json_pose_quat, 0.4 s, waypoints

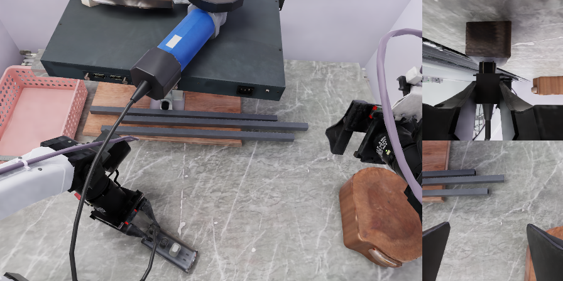R 308 -306 238, 88 5 -48, -1 -99 -13, 88. L 152 96 71, -25 -43 -87, 88 -47 -2, 26. Camera 2 -3 700, 51 -4 -86, 1 -100 6
{"right": {"position": [0.308, -0.306, 0.238], "rotation": [0.053, -0.860, 0.037, -0.507], "gripper": 0.088}, "left": {"position": [0.152, 0.096, 0.071], "rotation": [0.124, 0.829, 0.497, -0.225], "gripper": 0.026}}

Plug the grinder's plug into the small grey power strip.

{"left": {"position": [0.151, 0.097, 0.064], "rotation": [0.111, 0.825, 0.501, -0.238], "gripper": 0.000}}
